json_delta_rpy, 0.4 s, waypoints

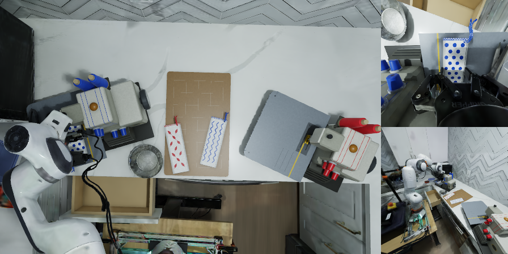R 494 364 99, -1 -2 -100, -33 95 -1, 65. Camera 536 -60 1147, 3 0 -100, 7 -100 0

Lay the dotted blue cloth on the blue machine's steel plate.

{"arm": {"position": {"x": -0.5, "y": -4.5, "z": -1.3}, "rotation": {"roll": 1.2, "pitch": -0.9, "yaw": 1.7}, "grip": 0.29}}
